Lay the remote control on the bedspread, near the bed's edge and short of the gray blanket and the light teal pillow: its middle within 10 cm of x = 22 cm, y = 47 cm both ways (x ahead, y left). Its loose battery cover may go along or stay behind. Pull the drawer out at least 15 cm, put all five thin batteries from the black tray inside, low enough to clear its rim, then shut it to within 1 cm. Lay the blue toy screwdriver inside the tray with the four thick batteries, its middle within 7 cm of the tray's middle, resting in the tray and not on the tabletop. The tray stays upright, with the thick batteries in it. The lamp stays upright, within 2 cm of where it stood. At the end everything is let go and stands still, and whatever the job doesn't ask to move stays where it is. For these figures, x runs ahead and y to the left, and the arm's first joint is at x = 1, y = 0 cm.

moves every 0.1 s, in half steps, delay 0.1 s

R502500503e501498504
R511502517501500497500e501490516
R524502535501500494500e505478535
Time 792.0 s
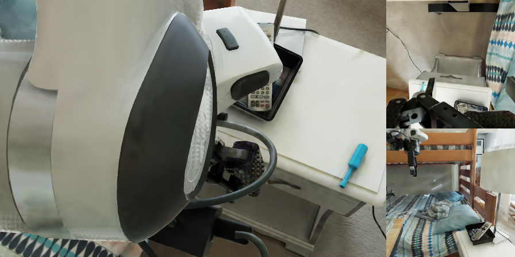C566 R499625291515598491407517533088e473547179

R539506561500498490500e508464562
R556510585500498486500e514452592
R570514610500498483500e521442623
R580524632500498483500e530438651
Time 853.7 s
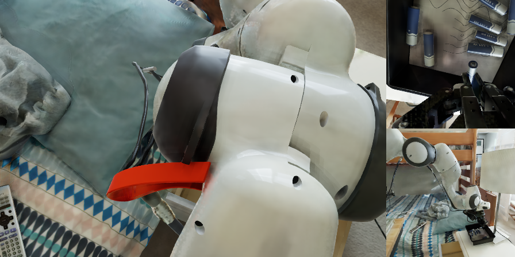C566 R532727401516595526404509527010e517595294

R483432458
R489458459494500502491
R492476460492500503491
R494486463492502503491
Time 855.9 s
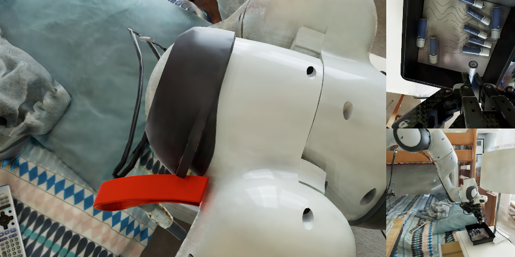C566 R529717394516596523404510527010e517582290

R489508423493500493491
R484498416493500493491
R482490410494500492491
R482488399493500490491
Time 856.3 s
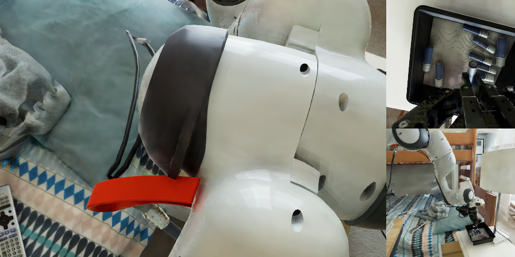C566 R528721384519597518405514526010e515580289

R485486414495500493491
R484486409495500493491
R485486406494500492491
R483490398493500493491
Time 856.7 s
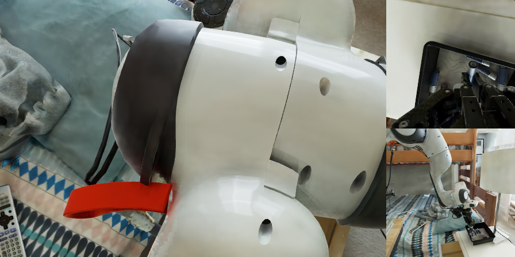C566 R527723373523596514405519526010e512576288

R483488415494500495491
R482488413494500495491
R482490410495500493491
R483494400494500492491
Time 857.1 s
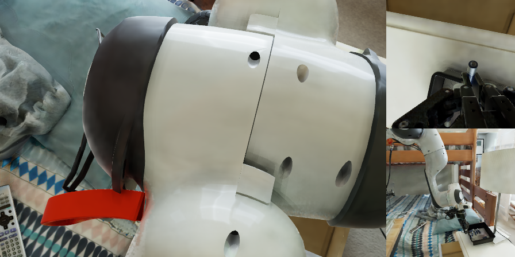C566 R525725359528596509406525525010e508571286

R482492418495500493491
R482502420494502495491
R484514424494502495491
R487526417493502493491
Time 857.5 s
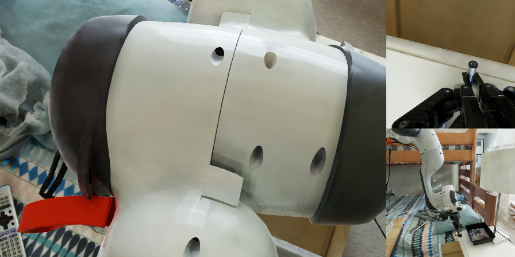C566 R524727347532595505408530524010e503569286

R488522433494500495491
R489542449495500496491
R492562464495500496491e462544533
R496582469e460564544
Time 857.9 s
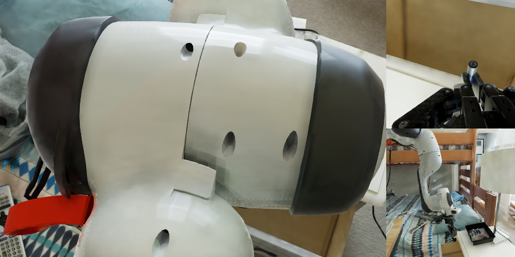C566 R523731338535594501409534523010e500569287

R496574481
R498582494499500498491
R502588506498500497491
R502596511
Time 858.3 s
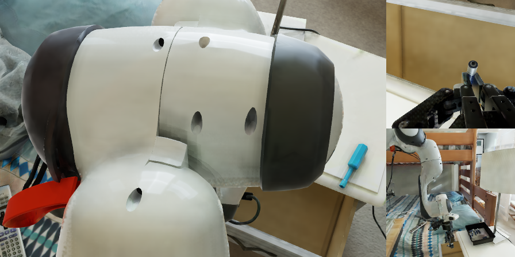C566 R522742332537593498410537522010e496578292

R503582512
R502586511501498497491
R502590513
R500598514
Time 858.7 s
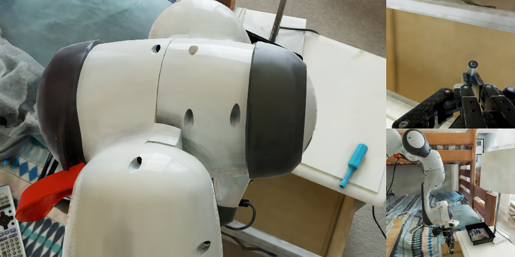C566 R523754332539592496411539522010e495589297

R499584516
R499586516
R499582516
R500578517
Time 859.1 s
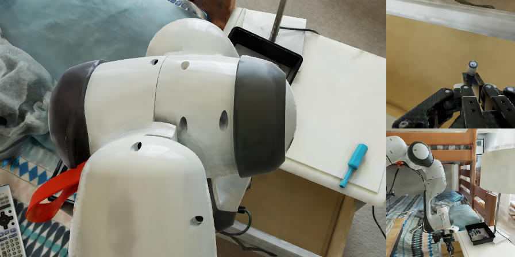C566 R523765331539592495411539522010e494599300

R500572514
R500552514
R500544514
R499536516
